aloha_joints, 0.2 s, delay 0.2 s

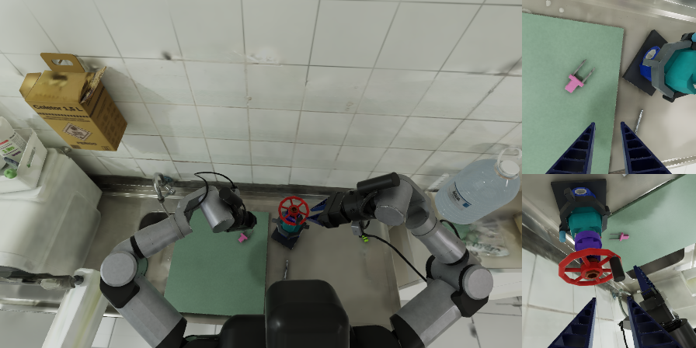R joints -82 -79 35 -105 -118 81 89, 378 -106 315, 14 54 -83, -85 50 18, 35. L joints -102 73 -75 -107 109 72 27, 384 106 183, 15 -27 -95, 3 -96 28, 30. Camera 58 50 1170, 48 0 -88, -2 -100 -1
[-1.779, 1.273, -1.311, -1.871, 1.900, 1.254, 0.478, 0.29, -1.437, -1.371, 0.607, -1.826, -2.062, 1.408, 1.548, 0.34]

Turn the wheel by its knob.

[-1.722, 1.339, -1.325, -1.987, 1.815, 1.171, 0.578, 0.29, -1.472, -1.324, 0.625, -1.862, -2.007, 1.430, 1.486, 0.34]
